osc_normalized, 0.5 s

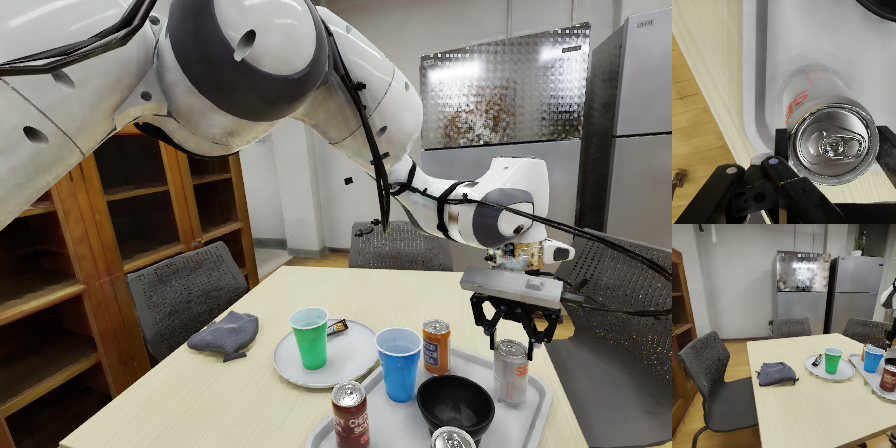R 577 -450 107, 0 0 -100, 34 94 0, 57. Camera -12 -339 501, 92 32 -24, 30 -95 -10

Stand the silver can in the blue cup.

[-0.014, 0.061, 0.378, 0.000, 0.000, 0.000, 0.62]
